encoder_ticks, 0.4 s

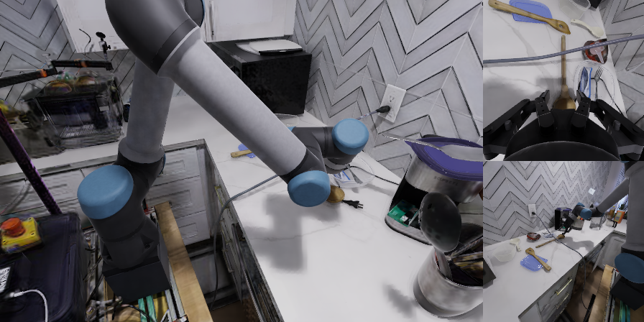R joints -206 -66 112 -138 -55 -118, 620 6 93, 29 50 -82, 95 -3 31, 59. Camera 171 -489 589, 25 77 -58, 95 -33 -2
-293,1294,3321,474,1420,708,59

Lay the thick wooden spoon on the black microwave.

-215,1351,3319,395,1459,779,34
